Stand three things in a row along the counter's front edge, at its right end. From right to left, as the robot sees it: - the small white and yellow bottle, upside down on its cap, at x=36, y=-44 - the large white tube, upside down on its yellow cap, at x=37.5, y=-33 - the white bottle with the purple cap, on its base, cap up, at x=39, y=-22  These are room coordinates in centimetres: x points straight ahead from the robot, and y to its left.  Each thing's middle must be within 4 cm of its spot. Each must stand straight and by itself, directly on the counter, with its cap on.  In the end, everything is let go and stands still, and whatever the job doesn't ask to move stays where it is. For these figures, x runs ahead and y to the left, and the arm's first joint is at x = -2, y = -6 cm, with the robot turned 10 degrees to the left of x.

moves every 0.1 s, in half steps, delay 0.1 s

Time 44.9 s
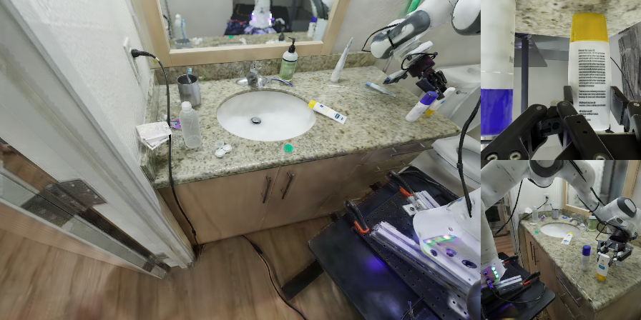C552 R701603412547540421586498551041e640519366

R500512506
R499510504
R499510504
R499510504
R499510504
R499510502
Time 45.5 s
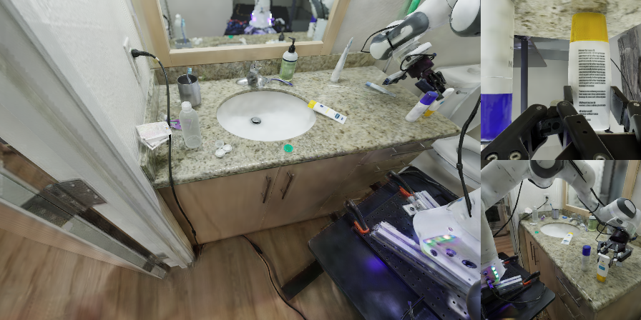C552 R701604412548540422586498551041e640520367

R498508501
R500506500
hold
hold
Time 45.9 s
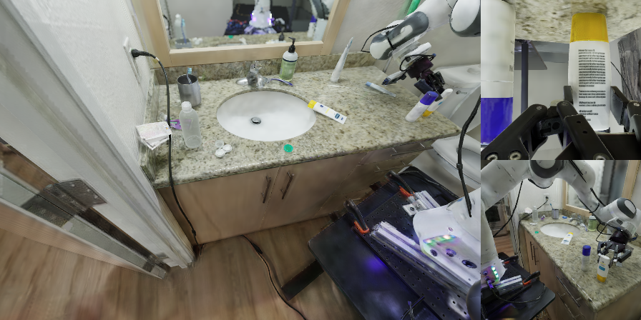C552 R701605413547541422586498551041e640520367

hold
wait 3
R500502500500500500530
R500502500500500500530
R500502500500500500530
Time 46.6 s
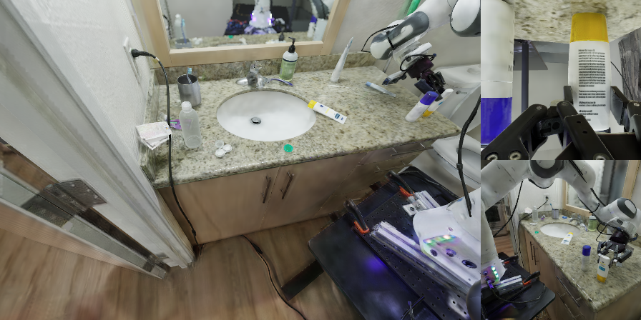C552 R701605413547542422586498551047e641520367

R500500500500500500524
R498498501500500500516
R498498501500500500507
hold
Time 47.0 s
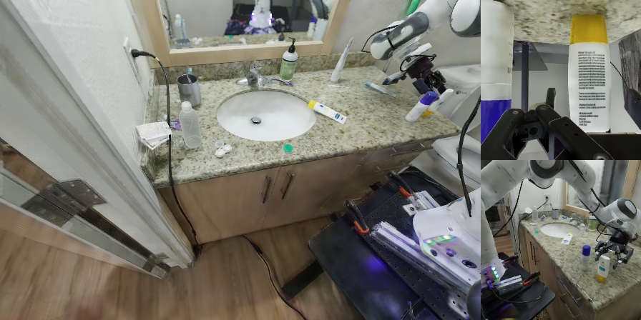C552 R701605413547542422586498551071e641520367

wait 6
R490476507500496500500
R480454516501494502500
R466426518504480507500
R457402516505468511500
